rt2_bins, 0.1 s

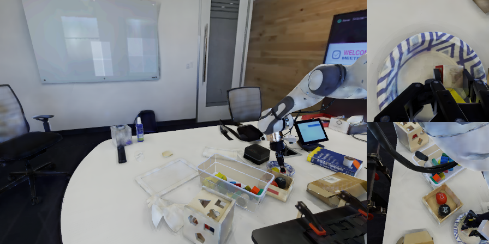R 565 -207 41, -44 -12 -89, -68 69 24, 34. Camera -151 621 662, 89 -29 -35, -30 -95 1

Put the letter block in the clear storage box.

0 128 131 143 128 128 128 255
